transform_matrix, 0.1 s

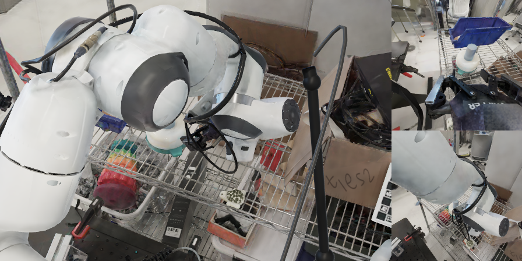R 617 23 126, 16 75 -64, 99 -15 8, 77. Camera -176 -396 1079, 61 32 -73, 45 -89 -1
matrix: 0.039 0.986 0.165 0.617 0.642 -0.151 0.751 0.023 0.766 0.076 -0.639 0.126; gripper: 0.077

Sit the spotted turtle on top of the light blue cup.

matrix: -0.014 0.994 0.108 0.600 0.805 -0.053 0.591 -0.016 0.593 0.095 -0.799 0.108; gripper: 0.076
